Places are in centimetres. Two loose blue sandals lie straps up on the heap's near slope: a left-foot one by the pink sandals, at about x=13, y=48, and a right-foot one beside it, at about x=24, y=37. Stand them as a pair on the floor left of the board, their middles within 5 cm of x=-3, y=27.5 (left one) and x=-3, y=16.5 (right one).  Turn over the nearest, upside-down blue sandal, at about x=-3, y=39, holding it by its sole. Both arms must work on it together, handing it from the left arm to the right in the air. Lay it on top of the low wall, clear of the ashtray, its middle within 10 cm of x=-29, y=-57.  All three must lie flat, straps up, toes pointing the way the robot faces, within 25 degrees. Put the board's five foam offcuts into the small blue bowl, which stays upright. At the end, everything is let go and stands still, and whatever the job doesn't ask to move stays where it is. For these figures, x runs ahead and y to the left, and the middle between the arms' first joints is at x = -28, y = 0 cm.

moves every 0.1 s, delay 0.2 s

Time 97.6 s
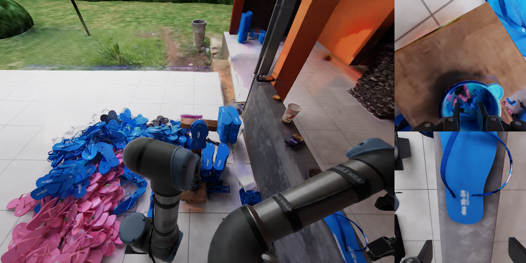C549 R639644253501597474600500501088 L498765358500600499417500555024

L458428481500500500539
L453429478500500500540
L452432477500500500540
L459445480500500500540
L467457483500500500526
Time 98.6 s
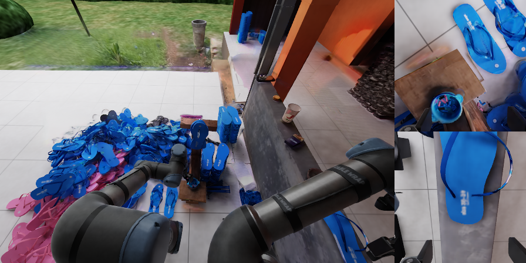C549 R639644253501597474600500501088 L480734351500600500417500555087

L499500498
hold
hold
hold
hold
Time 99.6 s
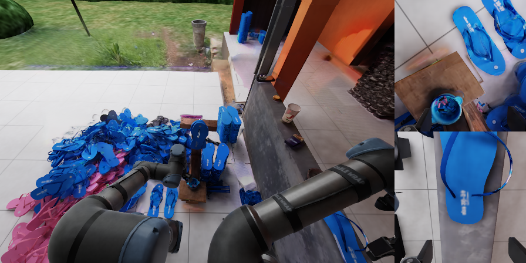C549 R639644253501597474600500501088 L479733351500600500417500555087

hold
hold
hold
hold
hold
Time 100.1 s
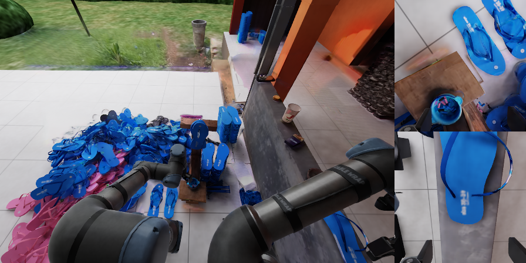C549 R639644253501597474600500501088 L479734351500600499417500555087

done
